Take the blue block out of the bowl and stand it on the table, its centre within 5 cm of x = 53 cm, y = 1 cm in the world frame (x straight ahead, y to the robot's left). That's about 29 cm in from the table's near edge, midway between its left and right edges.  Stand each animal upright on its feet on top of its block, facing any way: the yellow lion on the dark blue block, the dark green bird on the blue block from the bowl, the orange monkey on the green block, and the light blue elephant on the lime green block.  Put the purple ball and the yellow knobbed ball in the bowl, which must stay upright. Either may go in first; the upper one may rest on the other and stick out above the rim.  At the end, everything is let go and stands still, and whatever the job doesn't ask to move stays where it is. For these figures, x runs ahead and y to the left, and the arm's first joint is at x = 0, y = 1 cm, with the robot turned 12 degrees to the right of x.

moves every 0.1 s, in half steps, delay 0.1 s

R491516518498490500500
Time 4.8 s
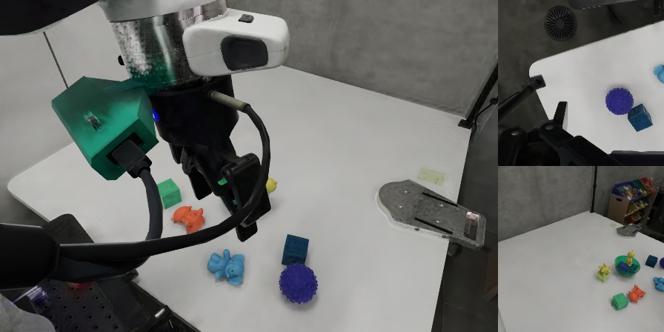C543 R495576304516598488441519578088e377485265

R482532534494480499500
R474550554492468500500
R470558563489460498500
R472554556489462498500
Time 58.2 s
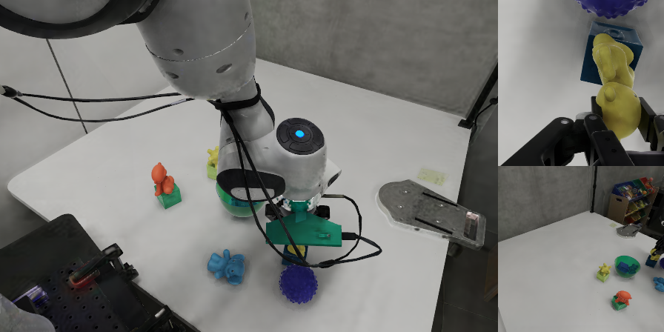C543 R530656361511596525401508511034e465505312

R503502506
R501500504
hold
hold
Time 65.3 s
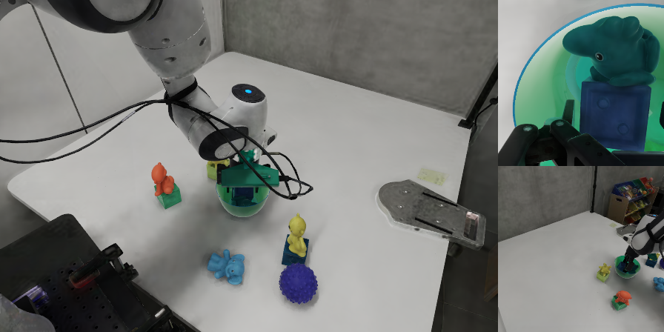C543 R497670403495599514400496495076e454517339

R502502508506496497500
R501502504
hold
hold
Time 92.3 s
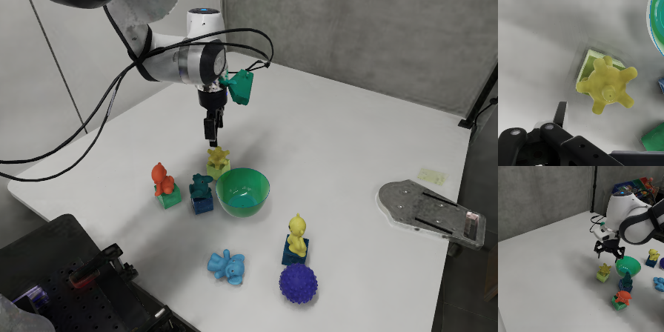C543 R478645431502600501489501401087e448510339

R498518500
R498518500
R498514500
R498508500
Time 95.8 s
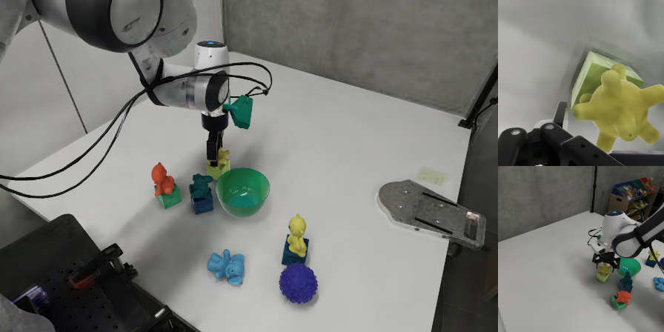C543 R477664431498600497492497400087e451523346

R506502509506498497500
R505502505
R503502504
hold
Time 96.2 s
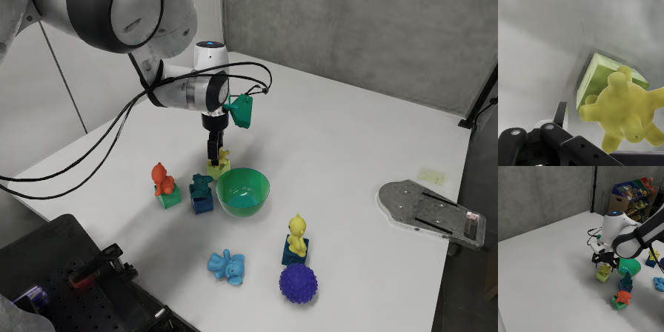C543 R477664432499600499493499400087e451523346

hold
hold
hold
hold
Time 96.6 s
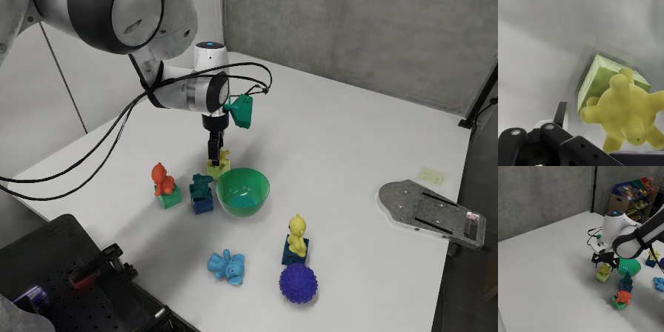C543 R478664432500600500494500400087e451523346

hold
R496498499
R496498499
R496498499
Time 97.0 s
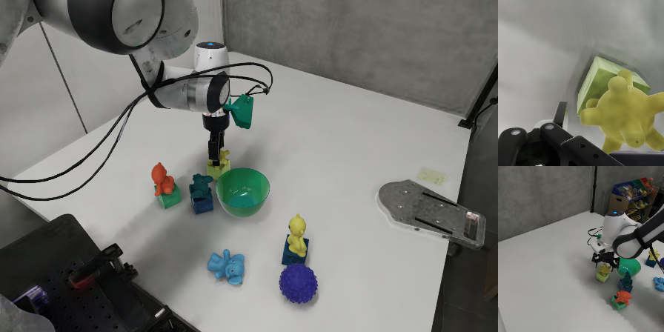C543 R478664432500600500493500400087e451523346

R496498499
R496500499
hold
hold
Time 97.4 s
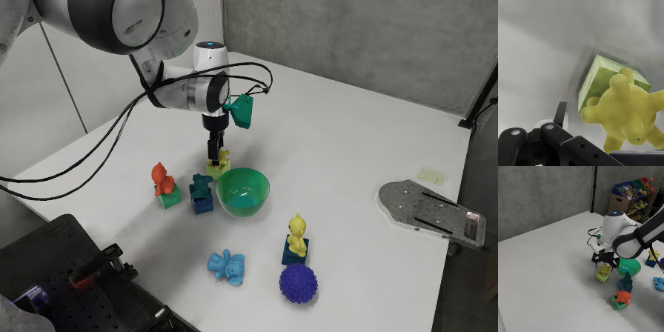C543 R477664432499600500493500400087e451523346

hold
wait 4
R500498500500500498460
R500498500500500498460
R500498500500500500460
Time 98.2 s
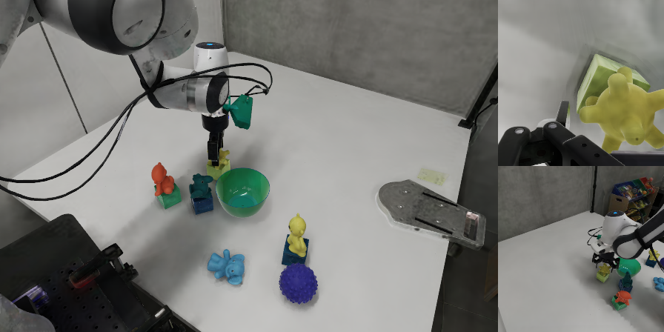C543 R477664432499600500493500400079e452523346

R500498500500500500460
R500498500500500500460
R500498498500500500460
R501498496498500500460
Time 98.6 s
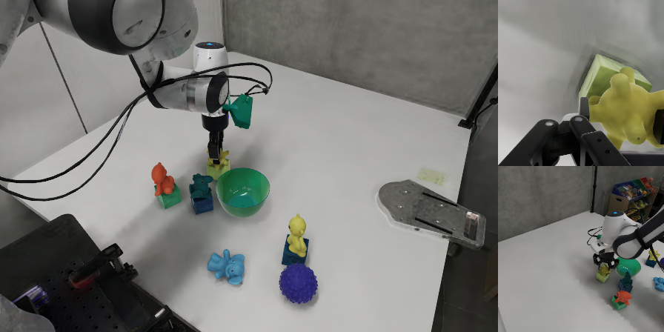C543 R477664432500600500493500400053e452523346

R501498496498500500460
R499498496498500500460
R499498496
R499498496
R499498496
R499498496
R499480496
R499460496
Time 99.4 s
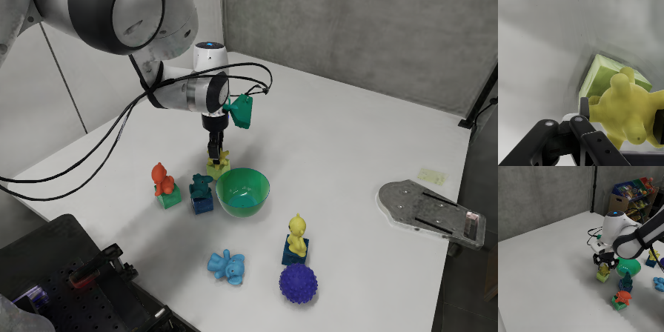C543 R477664432500600500493500400053e451523345

R507428486500508500490
R511402475500518500490
R523404453500526500490
R532416433500528502490
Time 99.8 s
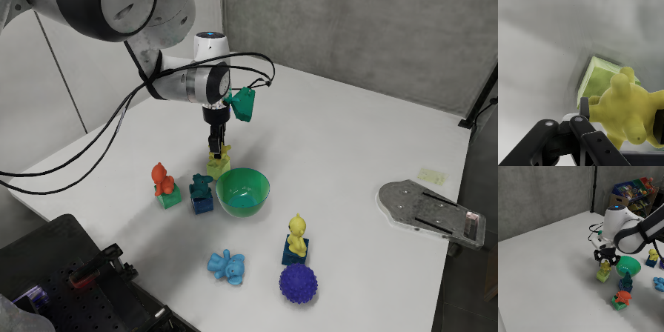C543 R480656431501600500488500401053e451518343

R535434420500530502490
R524458434500522502490
R524476434500522502490
R526488434502524502490
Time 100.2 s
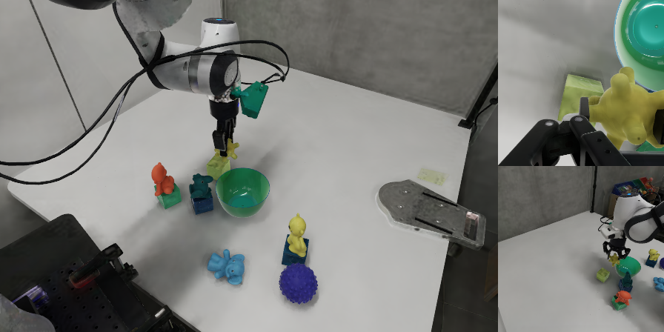C543 R486647421500600499476499403053e450509336

R535492428502526502490
R532494447504520499490
R535506448506522499490
R535518448506524499490
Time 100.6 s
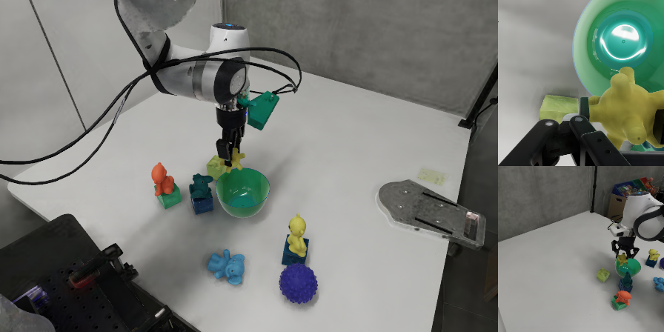C543 R490647410499600497465497406053e451506331

R539532441506526497490
R531524459506520497490
R524542475506520497490
R517556491506518499490
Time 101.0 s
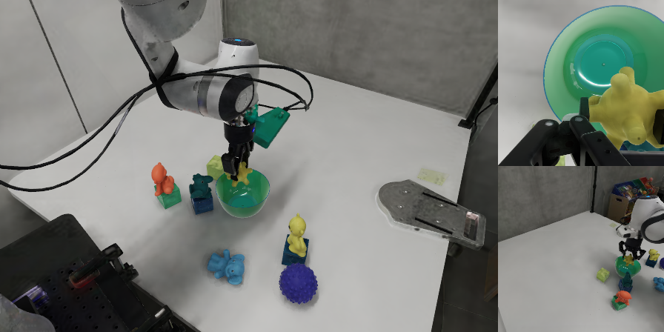C543 R495651400499600497455497411053e453506330

R512566500506518499490
R510572508506512499490
R509570515506508499490
R510562520506504497490
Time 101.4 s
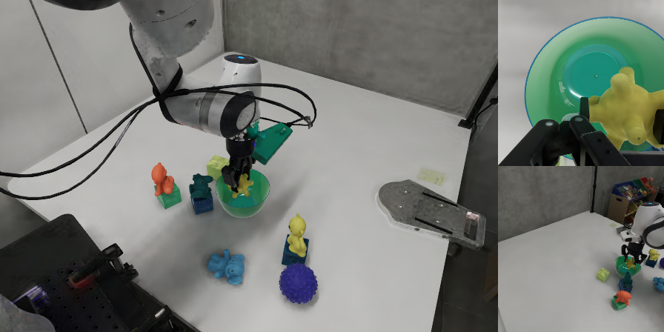C543 R496659397498600497449497414053e455509331

R513550526506502497490
R516542529505500495490
R518536529505500495490
R520534529503500495490
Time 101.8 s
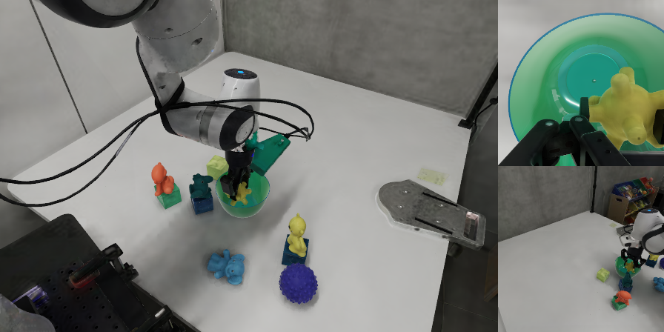C543 R495665396498600498448497415053e457512333

R520532527503500495490
R520530527503500495490
R519530525505500495490
R519530525505500495490
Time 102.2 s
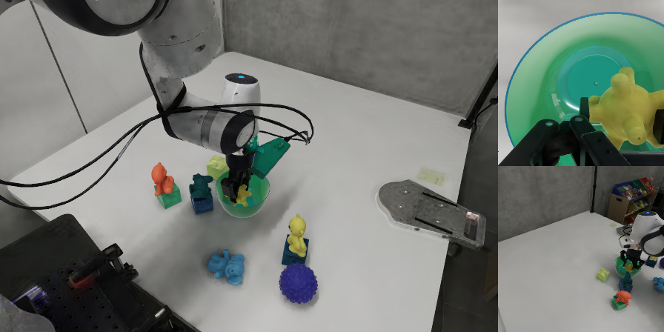C543 R495668397497600498448497415053e458514334

R519524525505500495490
R519520525503500493490
R519516525503500493490
R517514525503500493490
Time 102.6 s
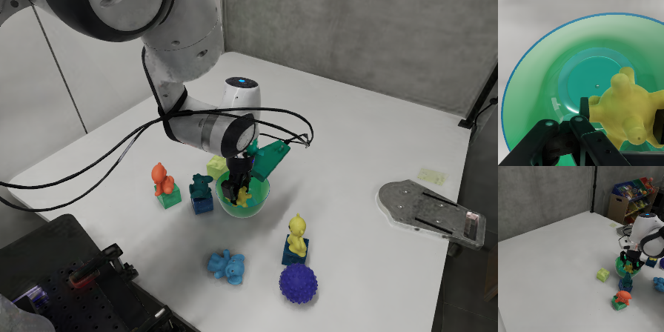C543 R495669397497600498447497415053e458516334

R517512523503498495490
R517512523503498495490
R516512519
R511510514
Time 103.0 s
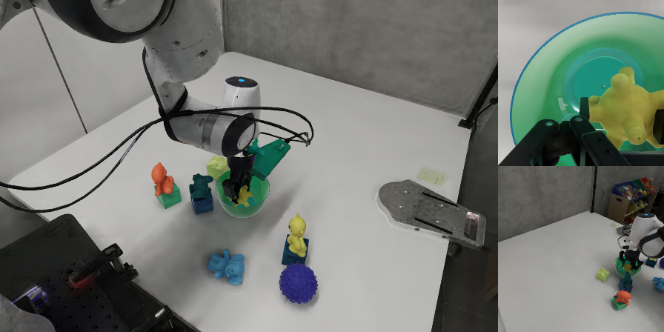C543 R496670398499600499448498415053e458517335

R505508507
R502502502
R500498500
R500496498
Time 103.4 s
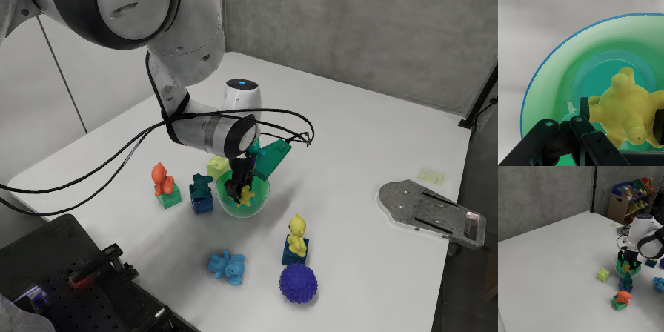C543 R497672400500600499448499415053e459519336

R500496498
R497496496
R497496496
R497496496
R497496496
R497496496
R497496496
R497496496
R497496496
R497496496
R497496496
R497496496
R497496496
R498496498500500500523
R500496498500500500523
R500480498500500500523
